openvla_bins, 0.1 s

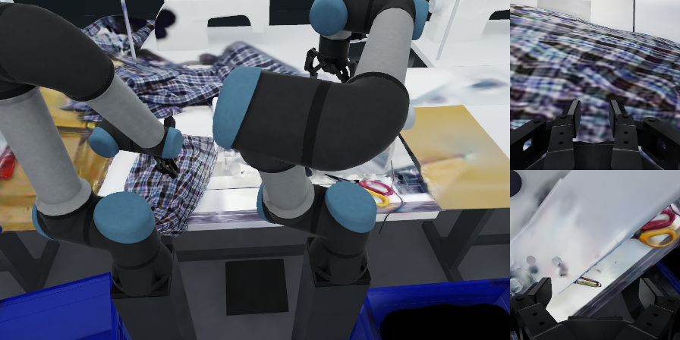R 198 -217 1012, 2 73 68, 78 41 -47, 85. L -259 -1 1179, 34 67 66, 11 67 -73, 30. Camera 845, 0 -74 -68

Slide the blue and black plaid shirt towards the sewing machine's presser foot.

128 128 128 128 128 128 255 128 130 129 128 128 128 89
